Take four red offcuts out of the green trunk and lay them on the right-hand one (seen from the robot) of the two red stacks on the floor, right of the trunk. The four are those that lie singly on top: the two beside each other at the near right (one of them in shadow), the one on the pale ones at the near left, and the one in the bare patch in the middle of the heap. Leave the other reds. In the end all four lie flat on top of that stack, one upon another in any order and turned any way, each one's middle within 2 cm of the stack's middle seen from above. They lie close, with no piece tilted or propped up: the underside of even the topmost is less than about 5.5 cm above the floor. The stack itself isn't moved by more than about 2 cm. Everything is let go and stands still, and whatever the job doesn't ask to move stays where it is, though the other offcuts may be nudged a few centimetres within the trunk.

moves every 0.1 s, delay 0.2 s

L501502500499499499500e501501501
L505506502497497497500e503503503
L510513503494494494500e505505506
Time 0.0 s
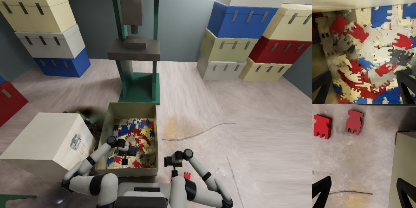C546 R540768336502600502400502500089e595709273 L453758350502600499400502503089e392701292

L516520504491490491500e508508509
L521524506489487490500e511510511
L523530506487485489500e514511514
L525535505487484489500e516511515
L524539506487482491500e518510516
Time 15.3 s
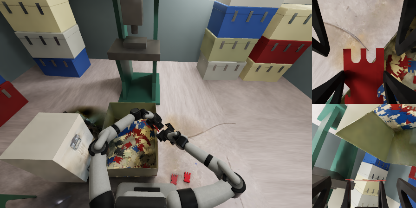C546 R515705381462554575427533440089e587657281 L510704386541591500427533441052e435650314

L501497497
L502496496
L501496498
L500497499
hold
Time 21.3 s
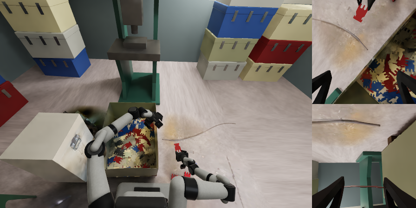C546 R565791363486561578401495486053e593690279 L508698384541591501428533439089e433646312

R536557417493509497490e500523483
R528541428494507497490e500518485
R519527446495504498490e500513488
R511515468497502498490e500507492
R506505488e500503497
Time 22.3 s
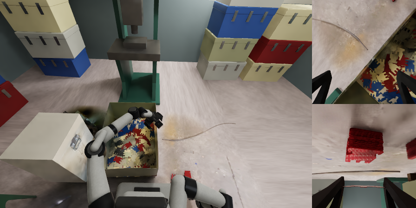C546 R583819322500570571400498502053e593703271 L508698384541591501428533439089e433646312

hold
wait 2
L498506502e499503501
L492523507498498500500e497511506
L484549513496495499500e494523512
L476577515494493499500e491536516
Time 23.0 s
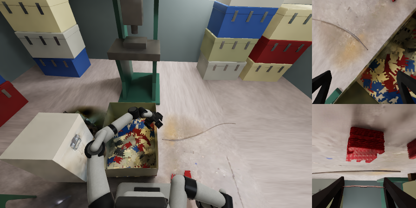C546 R583819323501570571400499502053e593703271 L507699385542591501428533439089e432650313

L469602510491492501500e490547518
L467619500489492502500e490555517
L469629487489493501500e491561514
L472634471489495502500e492565509
L475633455488496502500e494566503
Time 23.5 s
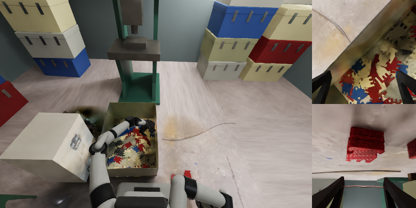C546 R583819323501570571400499502053e593703271 L492746390542591495437525426089e428670319

L480625442488498502500e496564497
L485613433489499501500e498560493
L491596431490500501500e499553489
L495576436492501500500e500544488
L498555449494501500500e501533490
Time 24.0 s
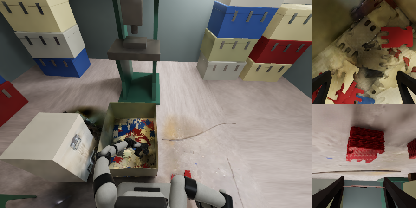C546 R583819323501570571400499502053e593703271 L480805363538590480440508420089e426698319

L499532468496501500500e502519493
L502512487e501508497
L503502498
L502501499
hold
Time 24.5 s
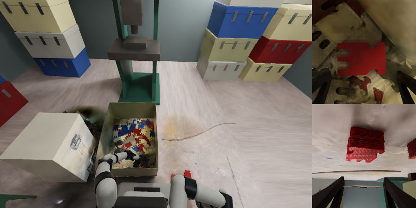C546 R583819323501570571400499502053e593703271 L479821349537589474439502420089e426709315

hold
L502500499
hold
hold
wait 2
R500502500 L502502500
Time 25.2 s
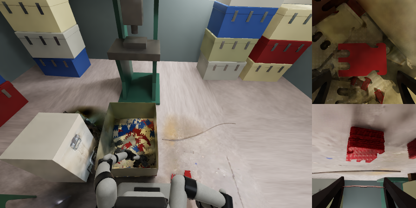C546 R583819323501570571400499502053e593703271 L479820349538589474439503421089e426709315

R500503500 L502505500502500500500
R502504499 L503506499
R502505499 L501507498501499501500
R500505499 L500507498
R499506498 L499507498501499501500
R500506498 L499507498
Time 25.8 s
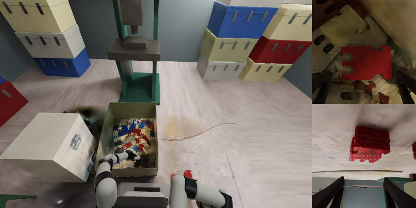C546 R585820323502570572400500503053e593704271 L482822349539589477439506421089e427710315

R499504498 L498506497
R498505498 L498505498
R499506498 L498505499501499501500
R499507498 L498506499
R499507497 L497506497
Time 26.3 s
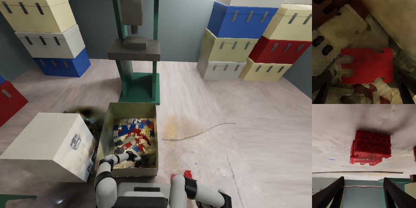C546 R585821323503570572400501503053e593705271 L482823349539590479440507421089e427711315

R499506498 L499505497
R499506498 L498505498
R498504498 L498504499
R498503498 L498502499
R498502498 L498502499
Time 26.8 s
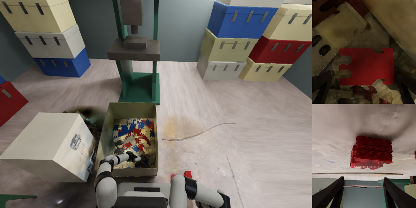C546 R585823323502570572400501503053e592707271 L482825348538590479440507421089e428712315

R498502498 L498501500
R498502498 L498501499
R499502497 L498502499
R499502498
hold
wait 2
